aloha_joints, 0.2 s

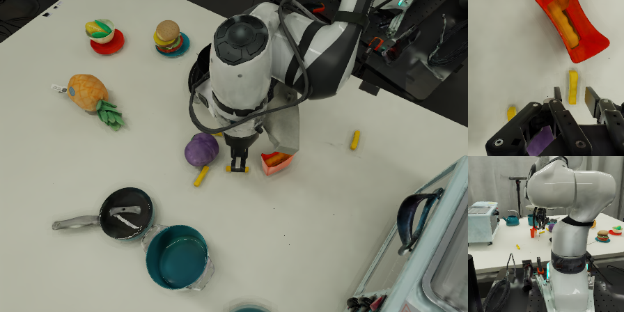R joints 6 45 4 -92 -5 137 59, 678 113 49, -2 -1 -100, 72 69 -2, 35. Camera 890 335 665, -30 -34 -89, -74 68 -1
[0.104, 0.790, 0.072, -1.610, -0.088, 2.395, 1.031, 0.39]

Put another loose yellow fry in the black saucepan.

[0.106, 0.867, 0.068, -1.557, -0.091, 2.434, 1.028, 0.39]
